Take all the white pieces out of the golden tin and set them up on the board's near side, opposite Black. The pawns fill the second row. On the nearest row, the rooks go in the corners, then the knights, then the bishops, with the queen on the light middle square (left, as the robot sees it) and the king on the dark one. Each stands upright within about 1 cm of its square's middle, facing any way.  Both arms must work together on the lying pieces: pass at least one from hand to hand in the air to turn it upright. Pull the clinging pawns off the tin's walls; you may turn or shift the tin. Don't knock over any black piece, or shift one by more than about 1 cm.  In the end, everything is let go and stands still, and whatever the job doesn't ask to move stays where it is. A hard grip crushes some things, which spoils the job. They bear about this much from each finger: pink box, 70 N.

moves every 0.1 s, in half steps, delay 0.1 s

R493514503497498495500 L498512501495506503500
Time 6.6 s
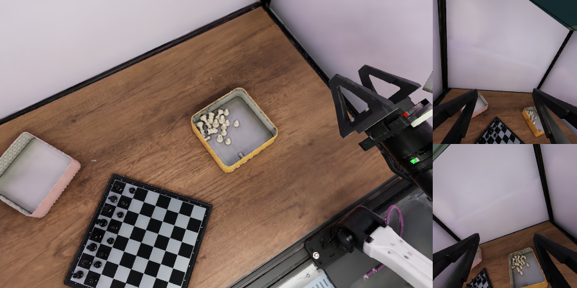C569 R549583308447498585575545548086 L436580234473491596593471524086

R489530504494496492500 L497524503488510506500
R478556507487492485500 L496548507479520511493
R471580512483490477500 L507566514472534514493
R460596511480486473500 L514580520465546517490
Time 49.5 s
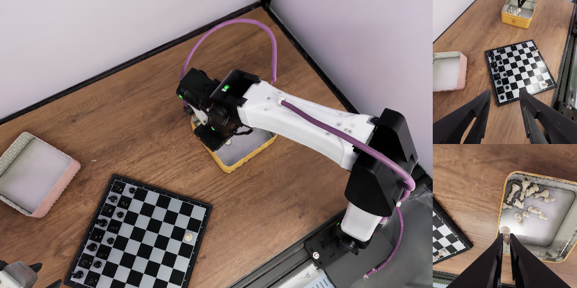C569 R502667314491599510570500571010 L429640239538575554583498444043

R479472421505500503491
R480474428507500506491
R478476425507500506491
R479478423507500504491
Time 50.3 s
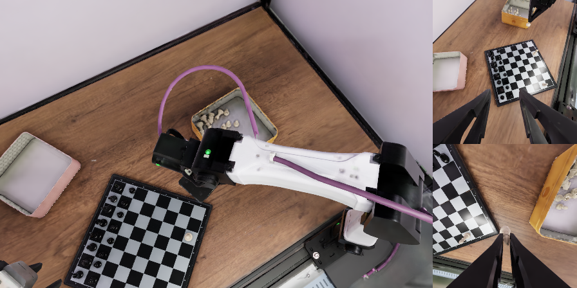C569 R495666286490599509565499576010 L429640239538575554583498444043

R476476427505500505491
R477476425505500505491
R478476427505500503491
R474476426505500503491
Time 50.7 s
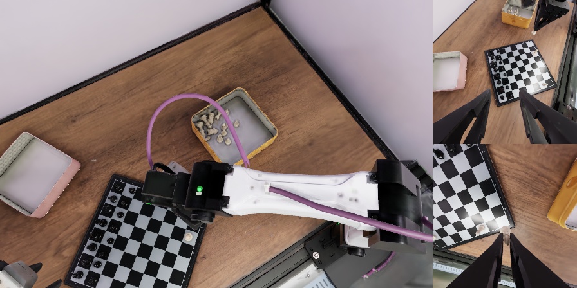C569 R491666273489599509562500578010 L429640239538575554583498444043

R472476426505502503491
R471482430505502503491
R474490428504500499491
R476494427
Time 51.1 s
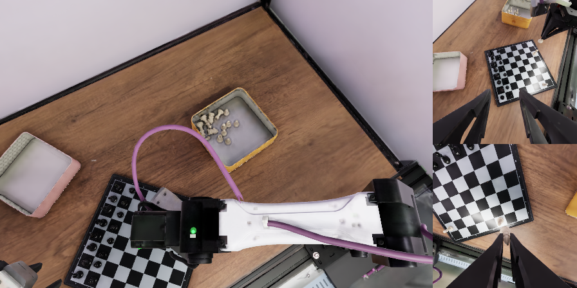C569 R487664259487599509560501580010 L429640239538575554583498444043

R476490429504500499491
R476490427
R477490425506500499491
R476492429506500499491
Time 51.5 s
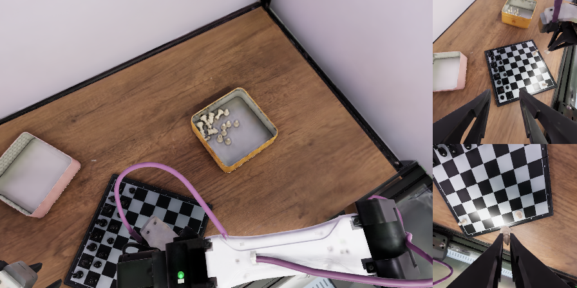C569 R484665246486599508558501582010 L429640239538575554583498444043

R479516440507500497491
R485534458507502497491
R488542473507502497491
R487530487506502501491
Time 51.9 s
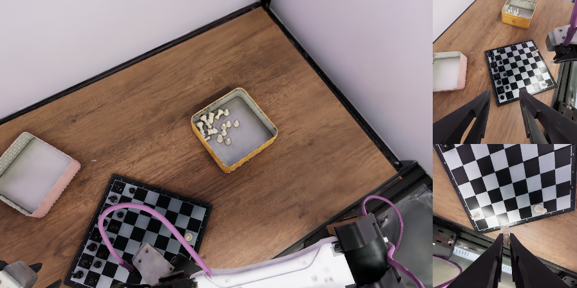C569 R481668235488599508556500583009 L429640239538575554583498444043

R487530495505502503491
R489530502505502503491
R492534506
R492532506
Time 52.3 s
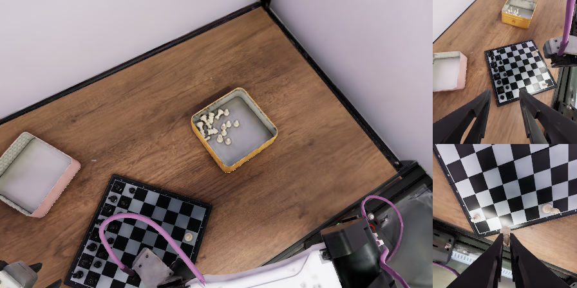C569 R481673233488599509557500582009 L429640239538575554583498444043

R493528504
R493520504
R492518506
R492520506
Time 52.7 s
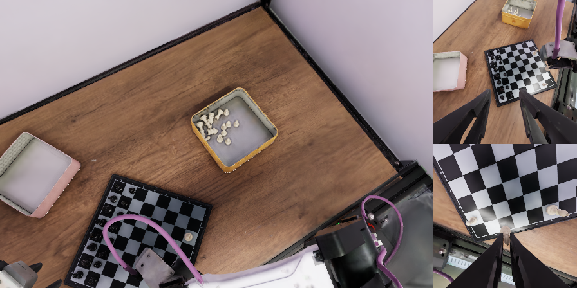C569 R480676233487599509557500582009 L429640239538575554583498444043

R494524507
R497522505
R496516507
R495508505
